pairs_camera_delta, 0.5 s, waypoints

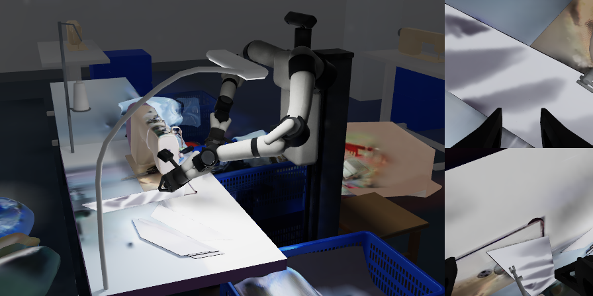R -53 58 1990, -28 95 -16, 18 -11 -98, 89. L -208 138 1862, -66 44 61, 52 -32 79, 29. Camera 819, 0 -94 -34

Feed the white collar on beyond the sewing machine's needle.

R: position x=+4 y=-5 z=+1 rotation rx=+0.2 ry=-0.1 rz=-0.3 grip=+1 | L: position x=+13 y=-15 z=-27 rotation rx=-1.1 ry=-1.2 rz=+0.8 grip=+61
